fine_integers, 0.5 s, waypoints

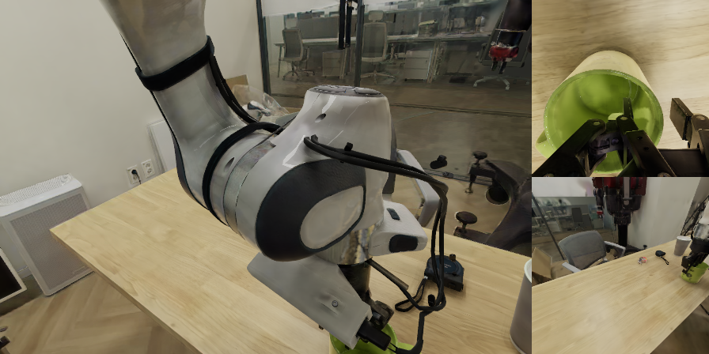R 483 -153 64, 0 0 -100, 16 99 0, 38. Camera 216 -261 469, 69 55 -46, 59 -81 -9
48283,-15343,6358,2519,31288,46,3760

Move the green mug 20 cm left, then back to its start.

47934,-15085,16820,2596,31297,7,8440
